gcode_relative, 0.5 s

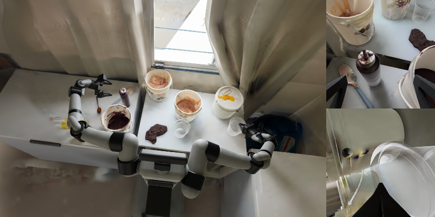R 402 -508 138, 74 45 -50, -42 -27 -87, 0. L 482 391 292, 19 -79 -58, -97 -23 0, 85. Camera -164 -1 1346, 46 3 -89, 11 -99 2

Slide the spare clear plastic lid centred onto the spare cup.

T1 G91 G1 X2.5 Y1.9 Z-11.1 A0.1 B0.1 C0.0 S0.0
T2 G91 G1 X0.0 Y0.0 Z0.0 A0.0 B0.0 C0.0 S85.6
